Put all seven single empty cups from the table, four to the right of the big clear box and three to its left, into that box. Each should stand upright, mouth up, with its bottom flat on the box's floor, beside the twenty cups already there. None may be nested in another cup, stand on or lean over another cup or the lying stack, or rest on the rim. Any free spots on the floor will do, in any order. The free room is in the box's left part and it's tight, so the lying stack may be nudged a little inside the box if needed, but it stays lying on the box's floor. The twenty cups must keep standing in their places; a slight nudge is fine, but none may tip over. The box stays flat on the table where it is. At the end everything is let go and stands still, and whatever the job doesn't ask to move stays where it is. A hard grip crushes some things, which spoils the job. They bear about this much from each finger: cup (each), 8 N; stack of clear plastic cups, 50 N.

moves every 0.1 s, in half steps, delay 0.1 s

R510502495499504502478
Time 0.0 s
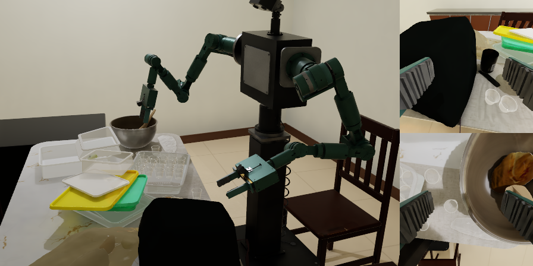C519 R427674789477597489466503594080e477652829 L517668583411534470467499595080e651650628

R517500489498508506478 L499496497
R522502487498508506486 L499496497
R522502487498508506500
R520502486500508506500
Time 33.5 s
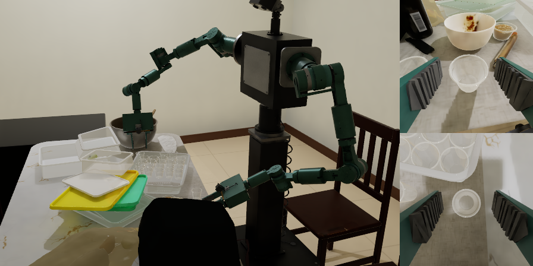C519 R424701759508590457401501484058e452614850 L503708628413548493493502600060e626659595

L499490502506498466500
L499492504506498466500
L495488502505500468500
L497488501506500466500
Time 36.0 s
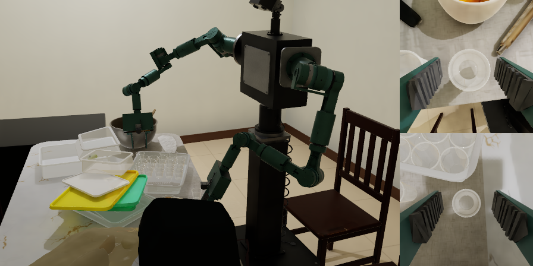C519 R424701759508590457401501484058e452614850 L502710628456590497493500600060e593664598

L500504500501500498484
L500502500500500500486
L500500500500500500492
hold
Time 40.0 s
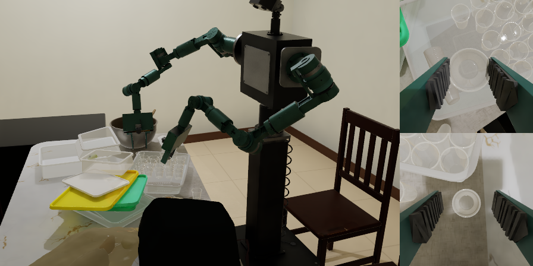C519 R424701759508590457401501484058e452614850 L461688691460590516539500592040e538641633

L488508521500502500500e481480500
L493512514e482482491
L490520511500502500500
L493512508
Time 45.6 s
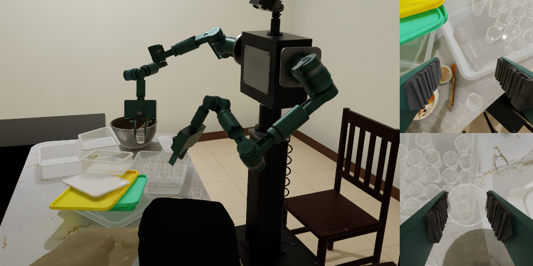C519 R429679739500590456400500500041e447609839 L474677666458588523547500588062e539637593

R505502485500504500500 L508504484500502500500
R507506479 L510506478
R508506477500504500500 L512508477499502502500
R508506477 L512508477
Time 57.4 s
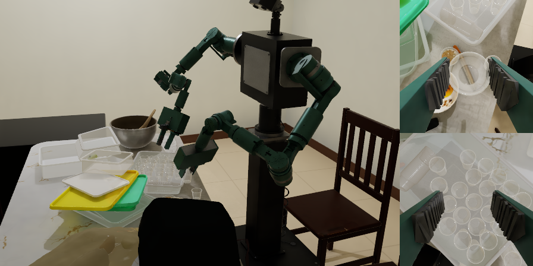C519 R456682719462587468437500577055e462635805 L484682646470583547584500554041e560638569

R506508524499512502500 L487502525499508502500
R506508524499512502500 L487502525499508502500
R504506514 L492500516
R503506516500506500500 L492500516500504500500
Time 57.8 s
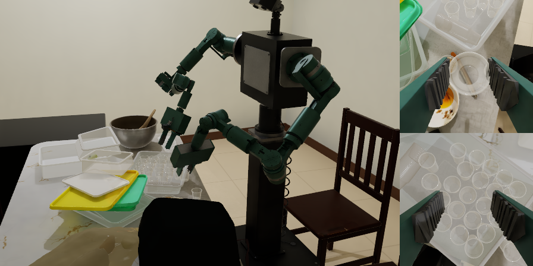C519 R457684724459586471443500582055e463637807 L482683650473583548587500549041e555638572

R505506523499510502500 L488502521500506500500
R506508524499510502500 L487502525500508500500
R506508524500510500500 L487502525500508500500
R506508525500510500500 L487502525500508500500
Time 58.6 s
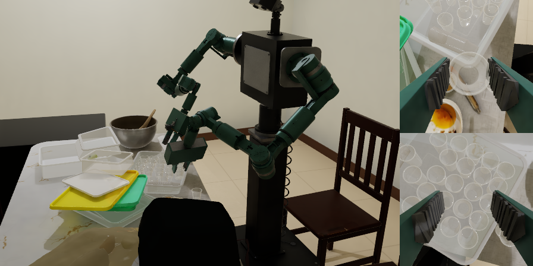C519 R460688733454586477455500589055e466641811 L477685660478584550591500541041e547636580

R505506521499510502500 L488502521500508500500
R506508524499512502500 L487502525500508500500
R506508524499510502500 L487502525500508500500
R506508524499510502500 L487502525500506500500e484502528
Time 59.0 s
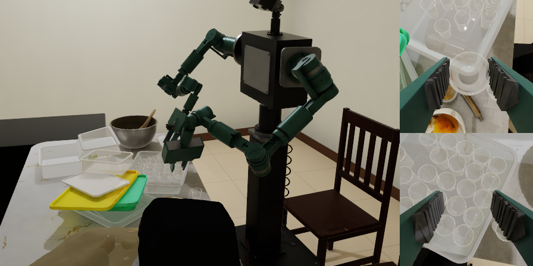C519 R461688738451585480462500593055e466641812 L475685664481583552593499536041e544636583

R506508525500512500500e498498506 L487502525499508502500e486502529
R506508525500510500500e494496504 L488502528500508500500
R504504514 L492500516
R504504514499506502500 L492500516502504501500
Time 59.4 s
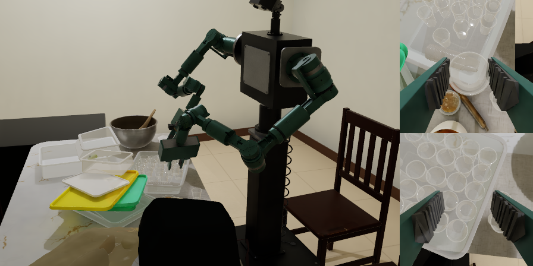C519 R462690743450585483469500595055e467642814 L472686669483583553595500531041e540635589

R505506521499510502500 L488502521502508501500
R506508524500512500500 L487504525500508500500
R506508524500512500500e497498501 L487502525499508502500
R506508525499510502500e495494502 L487502525500508500500
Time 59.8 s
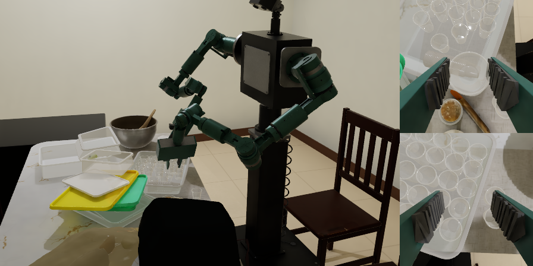C519 R463692747448584487476500597055e468643815 L470687673486583553596500526041e537634593

R506506525501508503500 L487502525500506500500
R506508524502510501500 L487502525500508500500
R504506514500508500500 L492500516
R504504514499506502500 L492502516500502500500
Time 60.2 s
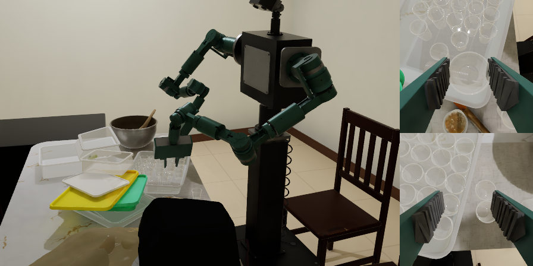C519 R464693752446584491483500599055e468643816 L467687678489583554598499521041e533632599

R506506519499506502500e494496504 L491508520500504500500
R507508522500508500500e492492506 L490508522500506500500
R505506521500506500500 L491506520500506500500
R503506516500504500500 L492504516
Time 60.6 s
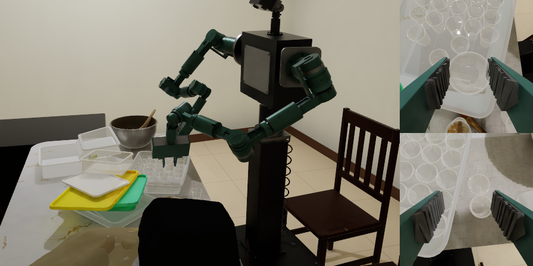C519 R465694756445583493488500599055e468643817 L465689682491583554598499518041e531631603

R502506513 L493506513
R504506512500504500500 L496510511499502502500
R504508512e491492501 L496512511
R502508511e487488500 L497510509500502500500
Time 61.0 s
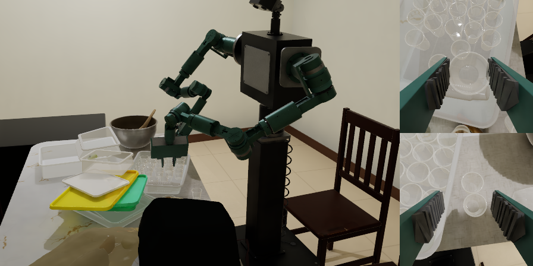C519 R466696759445583495491500600055e468644818 L464690685491583555599500517041e529630606

R501506509 L497508509
R501504509499502502500 L497508509
R502502507 L498504506
R503504503e491490495 L499504504
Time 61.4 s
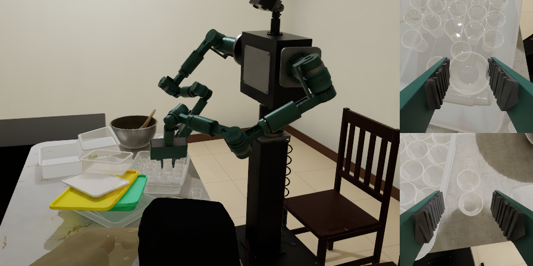C519 R466697761444583495492500600055e467642819 L464692686492583554599500516041e529630609

R501506503e487488493 L499506504
R501506503 L501506503
R501506503 L501506503
R501506503 L499506504
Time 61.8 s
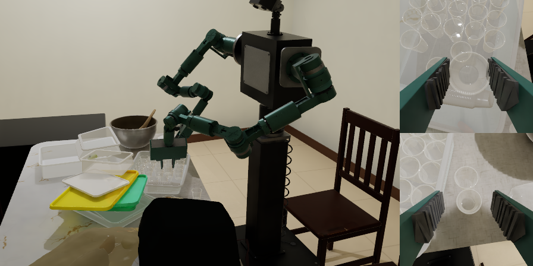C519 R467698762444583495492500600055e466641819 L463693687491583555599500516041e529631609

R501504503 L499506504
R501504503e489488494 L499506502
R499504502e486486493 L499504502
hold
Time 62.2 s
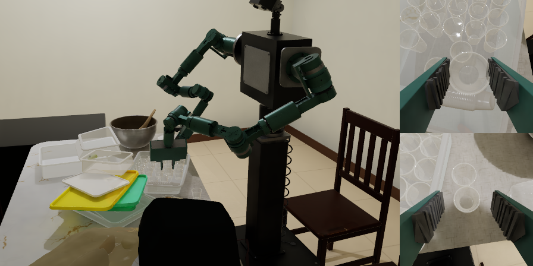C519 R467699762444583495492500600055e465640819 L463694688491583554599500516041e529631610

R500502500 L499502502
R500504500 L499504502
R500504500 L499504502
R502504501e491490490 L499504502
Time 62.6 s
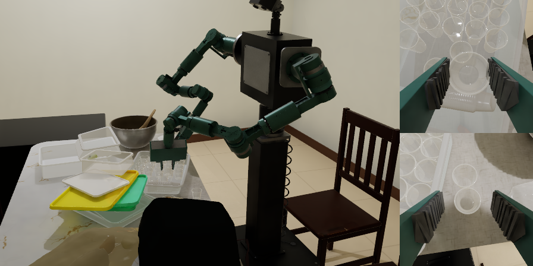C519 R467700762444583495492500600055e464640818 L463695688491583554599500516041e529631611

R502504501e489488490 L501504503
R501504498 L501504503
R501504498 L499504502
R500504500 L499504502
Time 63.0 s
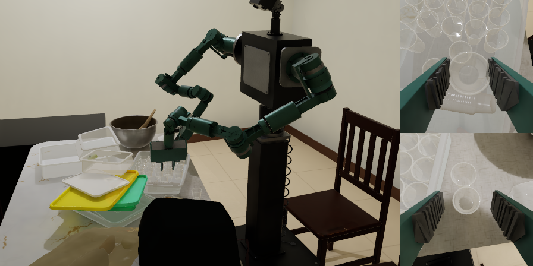C519 R467701763444583495492500600055e463638817 L463696688491583555599500516041e529631611

L499504502
Re494492494
Re494492494
hold
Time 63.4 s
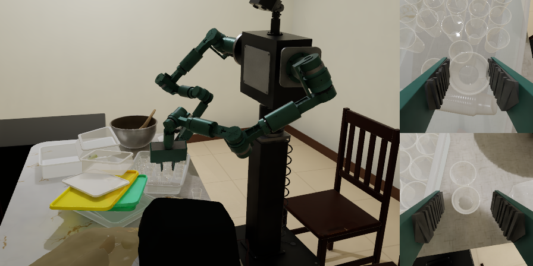C519 R467701763444583495492500600055e462638817 L463697688491583554599500516041e529631612

hold
hold
hold
R502506501 L503506497
R504510499501500498500 L506512496502502501500
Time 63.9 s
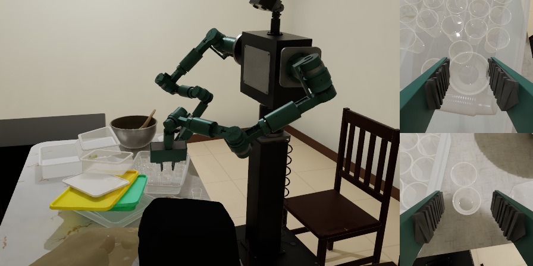C519 R467701763444583495492500600055e462638817 L463697689491583555599500516041e529632612

R504514499 L506520496
R502518501 L506524496
R500520500 L503526499
R500520500e499498496 L500528500
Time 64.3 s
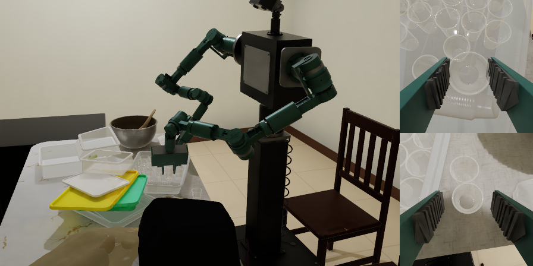C519 R467704762445583495492500600055e463638817 L464701688492583555599500515041e531633612

R500520500e498498493 L500528500
R500514500 L502520501
R496512501 L496518499
R490512499 L490520499
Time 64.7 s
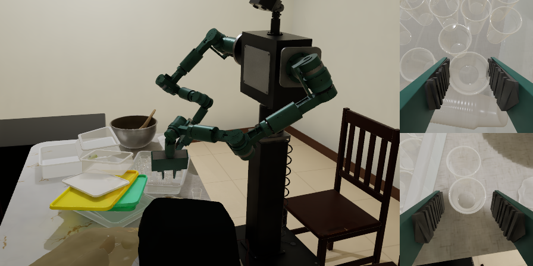C519 R467708762445583495492500600055e463638817 L464706687492583555599500515041e531634614

R492510499 L490514499
R494508500 L493506502
R496504501502500501490 L496504501
R498502499502500501490
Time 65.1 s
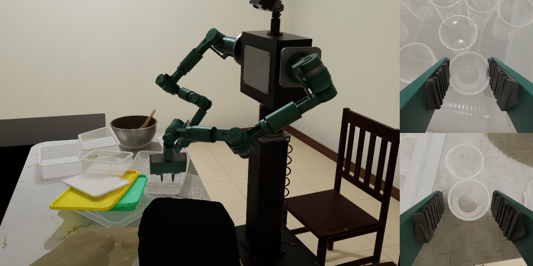C519 R465710762445583496492500600052e463638818 L463709687492583555599500515041e531634616

R500502500500500500489 L500500500500498500507
R500500500500500500493 L500500500500500500507
hold
hold
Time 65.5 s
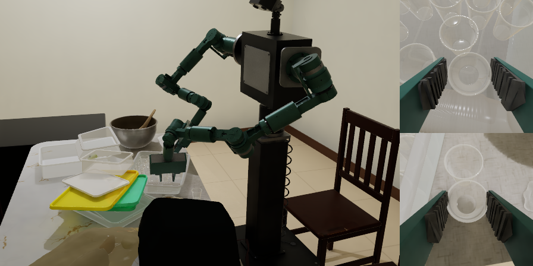C519 R465710762444583496492499600041e463638817 L462709687492583555599500515048e531634617

hold
hold
R500482500 L502482501
R500464500 L503464503
R500448500 L511448493500496500500
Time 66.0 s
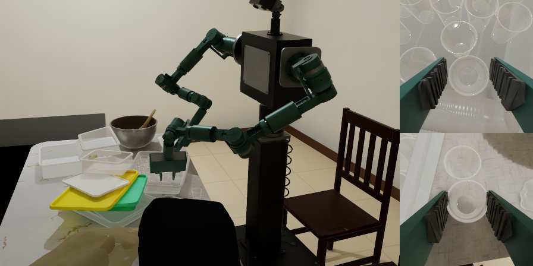C519 R466708763445583496492499600041e462637817 L463707688492583556599500515048e531634615

R500438500 L519440483498494499500
R495434490 L535436468494484500514
R492434480 L550434454490470499514
R484440456 L550442456490472499506e533520448
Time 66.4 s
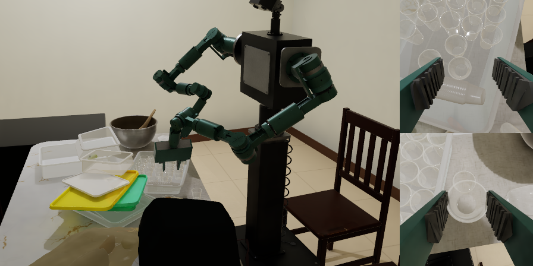C519 R465695761444583497492499600041e459633813 L469693684487584552597499526059e533634604

R479446435e483460441 L544448460490476499500e527516467
R482458443498498499500e485462452 L534460470492480497500
R484468456 L524470479496486499500
R493484478 L513486488498494499500
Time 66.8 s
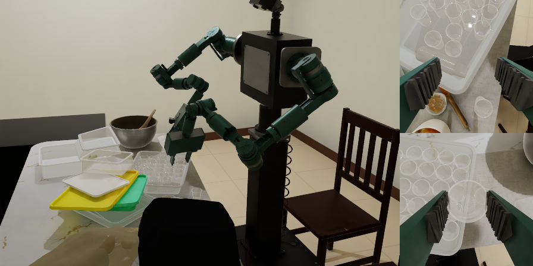C519 R461684750445583495491500600041e456626804 L477683676480588544591499542062e538637596

R500496494 L503498497
hold
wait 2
R495500490502496501500 L504502495498496499500
R491500478502494501500 L507502492498494499500
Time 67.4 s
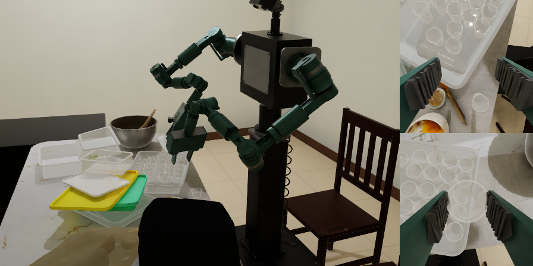C519 R460683748445583495491500600041e456625802 L478682675479588542590499545062e539637595

R492500476500494500500 L509504493498494499500
R492502476 L509506493
R490504473500496500500 L506506494498496499500
R490504473500494500500 L507506492
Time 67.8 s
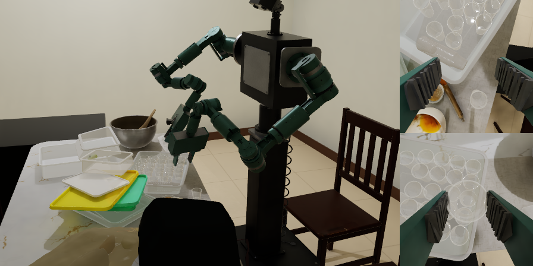C519 R459684743445583494487499599041e456624800 L480683673478589540588500548062e540638594

R492504474 L509506493498496499500
R492504474499496502500 L509506493
R492504474 L508506494498496499500
R490504473500496500500 L509506493498494499500
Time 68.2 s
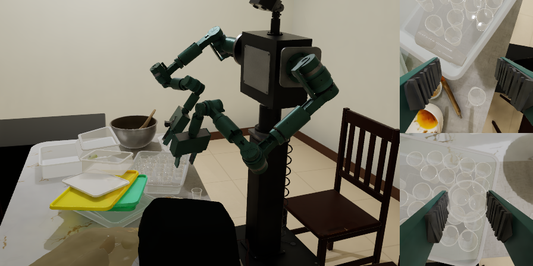C519 R457685737445583492484499599041e456624798 L482684672477589539586500550062e542639593

R490504473 L509506493
R495502485 L506504496
R497502484500496500500 L504504495498496499500
R494502476 L506506494
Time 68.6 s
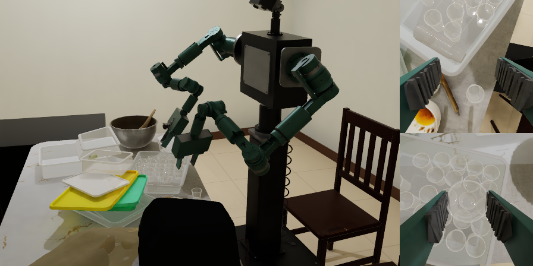C519 R455686733445583490482499598041e457623796 L483685671477590537585500553062e543640592

R490502473500496500500 L508506494501496498500
R490504473 L509506493499494497500
R492504474500496500500 L509506493
R492504474 L508506494498496499500
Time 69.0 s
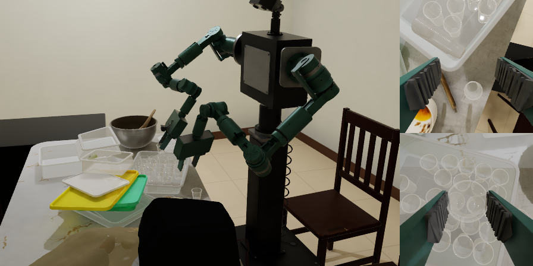C519 R453687727445583489479499598041e457623793 L485686669477590536583500555062e544641592

R492504474500496500500 L508506494
R492504474 L509506493500496500500
R495502485 L504504495
R495500485500496500500 L504504495498498499500
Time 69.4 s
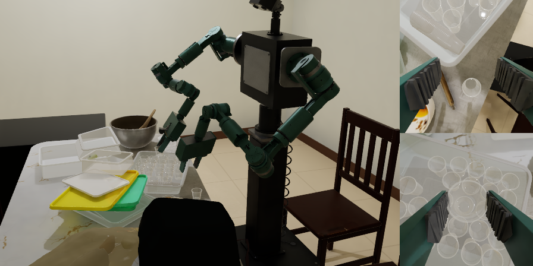C519 R452687722446583488476499597041e458622791 L487687668476591535582500558062e546642591

R492502476 L506504494498496499500
R490504473498496499500 L508506494501496498500
R492504474 L509508493499496497500
R492504474500496500500 L509506493498496499500
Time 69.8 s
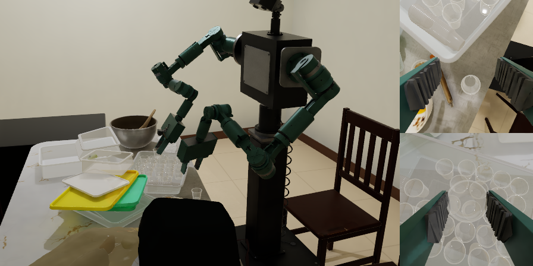C519 R450688717446583486474499596041e459622789 L488688667476591533580500560062e547643591

R493502472 L508506494498496499500
R492502474500496500500 L509506493498494499500
R492504474500494500500e510508491 L509506493
R495502485e508508494 L504504495
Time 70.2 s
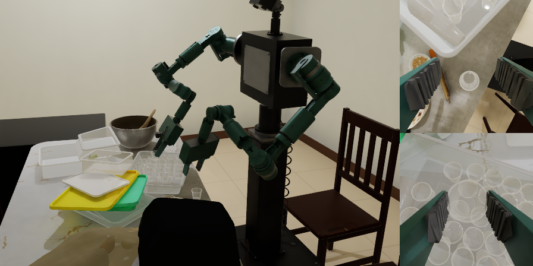C519 R448689711447583484470499596041e460621786 L490690665475592531578500562062e549644590

R495502485 L503504497501498498500
R494504476500498500500 L506506496499496497500
R493504472500496500500 L506510494498494499500
R490504473500496500500 L506508494
